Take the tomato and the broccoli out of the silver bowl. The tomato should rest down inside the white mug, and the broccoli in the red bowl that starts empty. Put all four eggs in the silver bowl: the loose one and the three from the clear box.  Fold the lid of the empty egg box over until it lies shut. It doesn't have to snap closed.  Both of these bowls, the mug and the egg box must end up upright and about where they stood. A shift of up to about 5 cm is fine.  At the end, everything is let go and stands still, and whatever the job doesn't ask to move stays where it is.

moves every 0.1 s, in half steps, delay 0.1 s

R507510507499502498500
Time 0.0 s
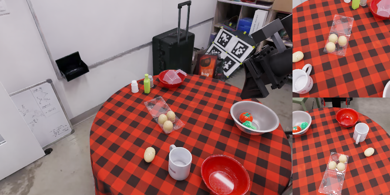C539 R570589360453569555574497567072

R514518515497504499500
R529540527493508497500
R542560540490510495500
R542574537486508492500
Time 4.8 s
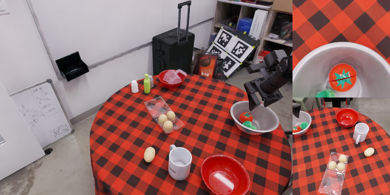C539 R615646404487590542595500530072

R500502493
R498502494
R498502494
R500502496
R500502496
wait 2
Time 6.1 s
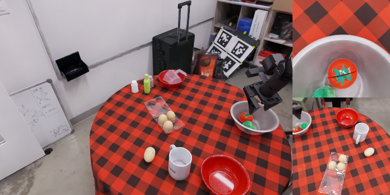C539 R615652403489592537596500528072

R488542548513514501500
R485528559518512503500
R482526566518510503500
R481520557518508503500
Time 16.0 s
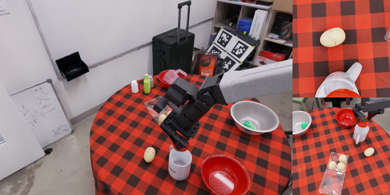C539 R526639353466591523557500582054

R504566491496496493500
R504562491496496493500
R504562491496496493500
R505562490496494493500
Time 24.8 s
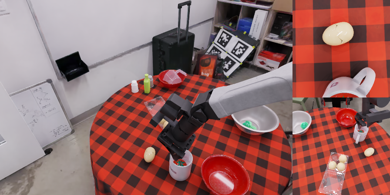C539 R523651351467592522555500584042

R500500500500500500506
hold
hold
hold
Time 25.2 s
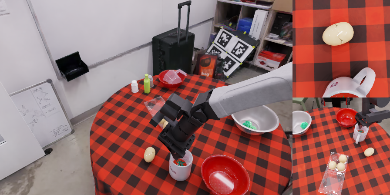C539 R523651351466592522555500584043

hold
R500492500
R500486500
R498464501
R497444502500504500500
R502428503496514498500
R514424503493522493500
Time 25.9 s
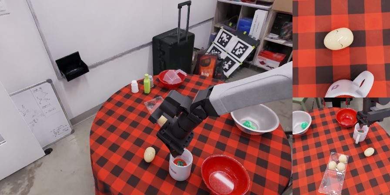C539 R521646352464591523555501583043

R541446509488536489525
R570470517485546484525
R600500527482554478515
R616516541481560477500
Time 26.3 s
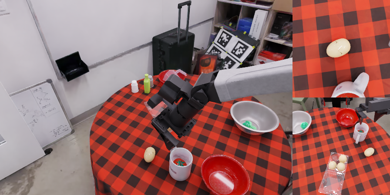C539 R521635354465590524565505576070

R621520549483562477500
R622524544484562479500
R621526535483560480500
R618528530481558481500
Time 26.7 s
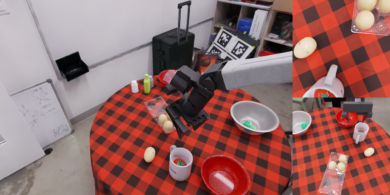C539 R533636363476593527584506555067

R616528531481558481500
R618526530481558481500
R618526530481558481500
R619526527481558481500
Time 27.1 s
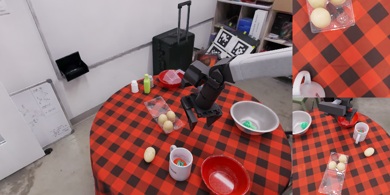C539 R546637371486595527595506530067

R616526523481558481500
R615528522478558481500
R616530519477558482500
R613532518477558482500
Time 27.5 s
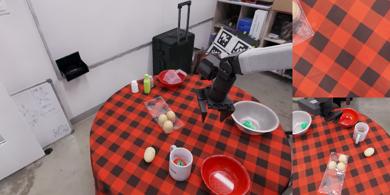C539 R559638379495597524600504503067

R609534523477558482500
R606536525477556482500
R601542526475556483500
R604548519472556482500
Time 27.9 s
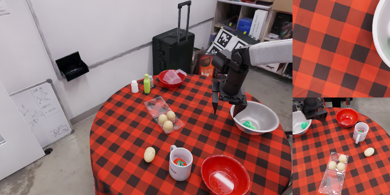C539 R573637387503598520597503475067

R607550515469556481500
R606548514469556481500
R599544511470554483500
R588542504472548485500
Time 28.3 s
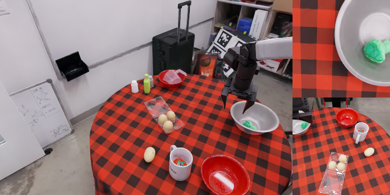C539 R585639396509599513587498450067

R577542494472540485500
R555540482474528485500
R548542479475524487500
R545540478476522489500
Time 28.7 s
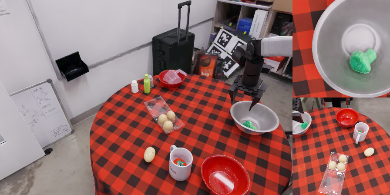C539 R594640400513599507577494436067

R546540483476522489500
R548540486479522489500
R546540483479520489500
R541540479477516491500
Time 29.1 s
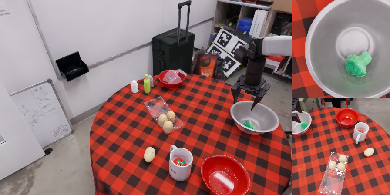C539 R597640402514599504571493430067

R538540481477516491500
R539542483477516491500
R537542479479514489500
R533540474479512489500
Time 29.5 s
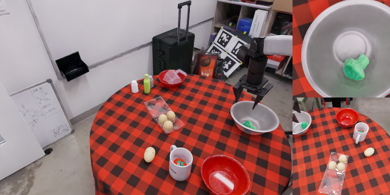C539 R599640403515599502568492427067

R528538473480508491500
R525538472480506491500
R523538473480506491500
R524538475480506491500
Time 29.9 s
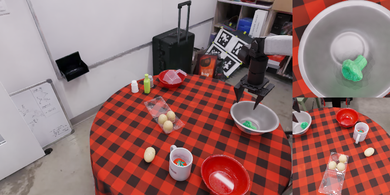C539 R600641403515599501566490426067

R521536477484506493500
R517522482488504496500
R508506490496502498500
R501500494
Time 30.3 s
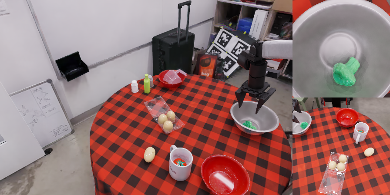C539 R603645401518598494564483425067

R498502497
R498502497
R498502497
hold
hold
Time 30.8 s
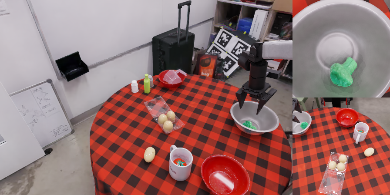C539 R603646400519598492563482425067

R498496504
R498496504
R498494504
R499494506
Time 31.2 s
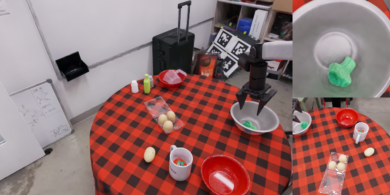C539 R604646399519598491563481425067

R497492507
R497494507
R497494507
R500494507
R500494507
R499494506
R497494507
R500506504504502502500
R503516505504504502500
R508546502508510505500
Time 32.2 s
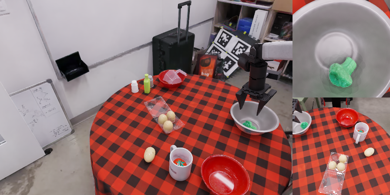C539 R603647400519598492563482425067

R513568499510514508500
R513558501510514508500
R509556514511514510500
R503548524514510508500
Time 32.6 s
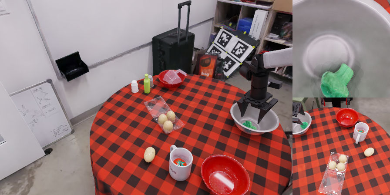C539 R606656397519598492560482422067

R497552518511508510500
R497546507505506508500
R498544501503506508500
R499546498499506506500
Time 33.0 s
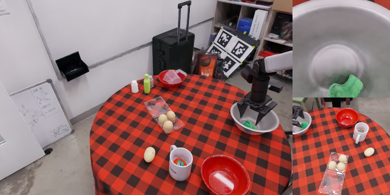C539 R607661400517599498558489420067

R498548494496504505500
R499548491494504506500
R499550484492504505500
R501554478489504505500
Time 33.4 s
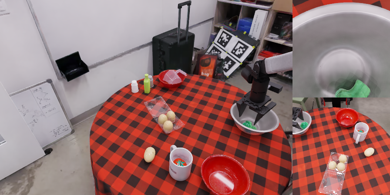C539 R607662402516599502558493419067

R502556473488502503500
R502554473486502504500
R501550471486502504500
R500546474486502504500
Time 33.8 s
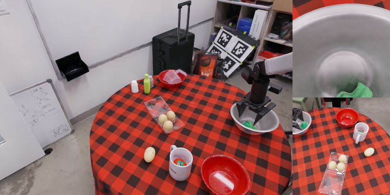C539 R607663403516599503558493419067

R500544474486502504500
R500544474486502504495
R499544472486502504495
R501538476488502503490
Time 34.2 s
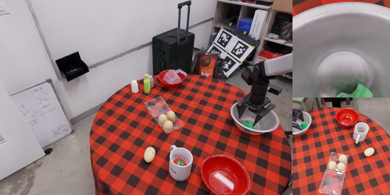C539 R607666402516599501557492419062

R499520484492502503490
R498506494498502501490
R497498499501500502490
R498498501500500500490
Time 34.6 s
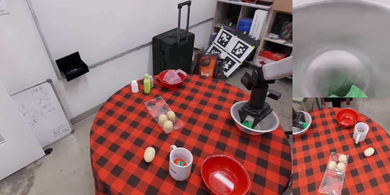C539 R607670399514599497557489419047

R498496501500500500490
R500496500500500500490
R500496500500500500495
R500496500500500500495
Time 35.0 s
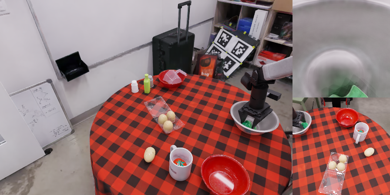C539 R607670399514599497557489418044

R500492500500500500495
R500486500500500500505
R500486500
R500488500
R500488500
R500488500
R500488500
R500488500
R500488500
R499488503
R499488503
R499488503
R499488503
R499488503
R500490504
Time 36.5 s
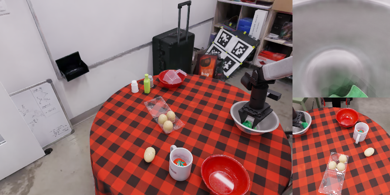C539 R607670399514599496557489418044

R500490507
R498490508
R499492510
R499494510
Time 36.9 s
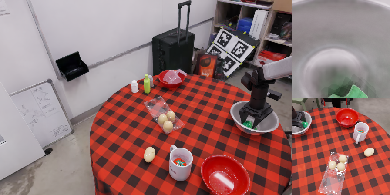C539 R607669398514599496557488419044

R498498508
R500500507
R500502504
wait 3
R500492500
R499482503
R499452503500496500500
R499424506502490499500
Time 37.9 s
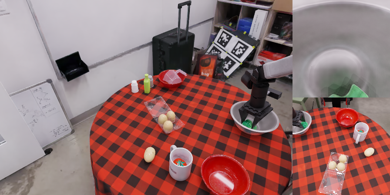C539 R607667400514599497557489418043

R498396501500478500500
R497380495499466498500
R485396472496452498500
R475420445491446496500
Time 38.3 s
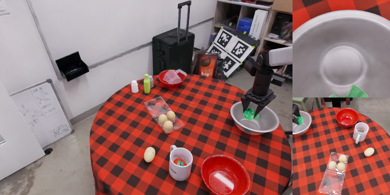C539 R607651403513599503563494422043

R459460417487444494500
R447492397484444493500
R451514396484450493500
R455520406489454493500
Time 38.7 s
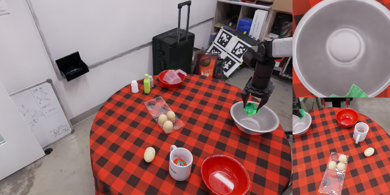C539 R601641394513599505579493440043

R454518420495456496500
R452514431501458497500
R447512434502458499500
R445514435504458500500
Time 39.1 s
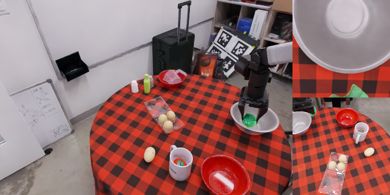C539 R593641380513599503590489457043

R449518435502460499500
R450518432502460499500
R449518430502458499500
R452516431502460499500
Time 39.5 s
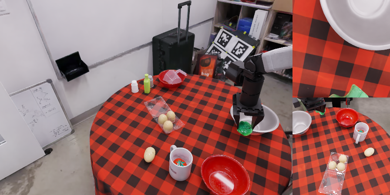C539 R585641369512599506596490475043

R451520429502458499500
R451524429502458499500
R456526433502460499500
R456538433501460497500
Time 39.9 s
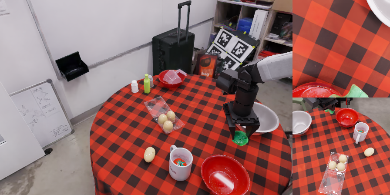C539 R577641358510599509599490495043

R458548437502460499500
R461552442502462499500
R464562442501462497500
R463570445502460499500
